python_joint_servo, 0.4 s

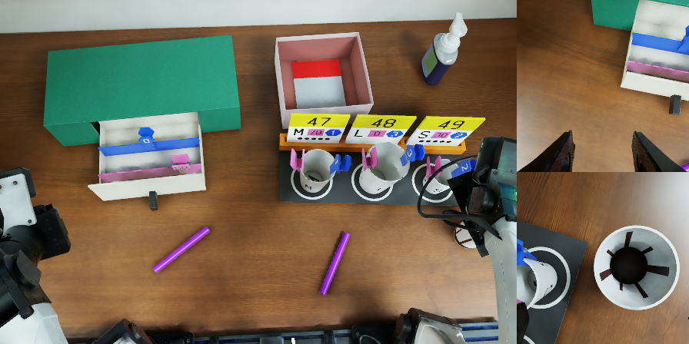R joints -18 68 52 -56 21 55, 216 -385 145, 18 -43 -88, -96 -26 -6, 97. L joints 37 52 59 -60 14 18, 212 360 241, 60 17 -78, 29 -96 1, 36. Camera 26 38 897, 35 -2 -93, -4 -100 1
right.servo_j([-0.308, 1.180, 0.901, -0.979, 0.375, 0.968])
right.gripper.move(0.097)
left.servo_j([0.645, 0.899, 1.031, -1.054, 0.239, 0.306])
left.gripper.move(0.036)

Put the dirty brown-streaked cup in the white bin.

right.servo_j([-0.326, 1.136, 0.782, -0.915, 0.425, 0.912])
right.gripper.move(0.098)
left.gripper.move(0.037)
